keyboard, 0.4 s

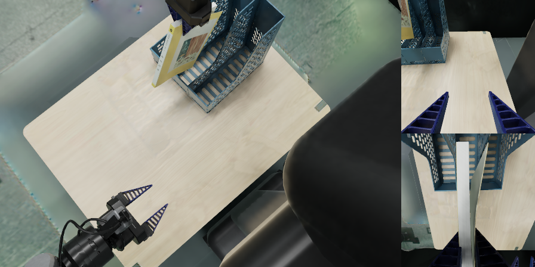R -41 647 350, -7 100 -6, 69 0 -73, 18. L -107 785 -21, 70 37 60, 65 -1 -76, 59. Camera 978, 0 99 17, 100 0 0

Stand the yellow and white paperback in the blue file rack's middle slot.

R> d43 f39 w40 i10 l11 x18
